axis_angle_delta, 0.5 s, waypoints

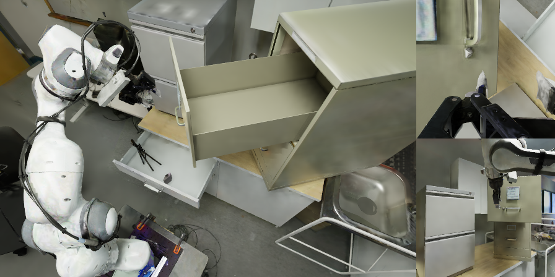R 492 112 559, 42 -47 -78, -53 58 -63, 57. Camera 102 -346 1116, 49 28 -82, 50 -87 0

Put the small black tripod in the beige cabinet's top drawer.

position: 1.4 0.6 1.2; rotation: -0.51 -0.79 0.34 2.3; gripper: 5.8
